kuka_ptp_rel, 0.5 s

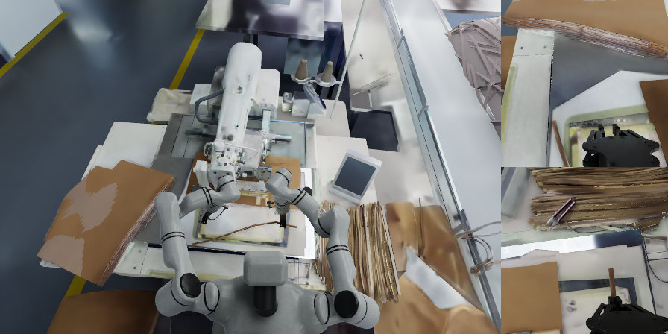R joints 88 103 -104 -56 -122 -117 331, 351 -74 80, -2 -14 -99, -100 10 1, 7. L joints -72 -79 137 78 108 103 -322, 363 279 41, 3 39 -92, 100 -6 0, 21. Camera -147 42 1201, 57 3 -82, 8 -100 1

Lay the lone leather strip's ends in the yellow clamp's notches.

R: PTP_REL {A1 -0.50, A2 2.08, A3 -3.00, A4 0.88, A5 -1.62, A6 2.08, A7 -1.84}
R: GRIP(0.0)
L: PTP_REL {A1 -0.48, A2 -1.80, A3 0.05, A4 2.73, A5 -1.85, A6 3.56, A7 -10.65}
L: GRIP(21.1)
